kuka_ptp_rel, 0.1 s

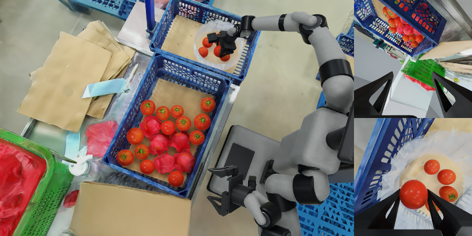R joints -55 57 -75 -65 55 23 -37, 445 -385 149, 23 29 -93, 54 -83 -13, 59. L joints 47 68 126 -141 26 -38 -87, 279 266 552, 78 1 -63, -35 83 -43, 89. Camera 366 327 1448, 10 -23 -97, -92 -40 0

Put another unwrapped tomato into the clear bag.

R: PTP_REL {A1 0.23, A2 -0.33, A3 0.13, A4 0.22, A5 -0.02, A6 0.01, A7 0.26}
R: GRIP(56.1)
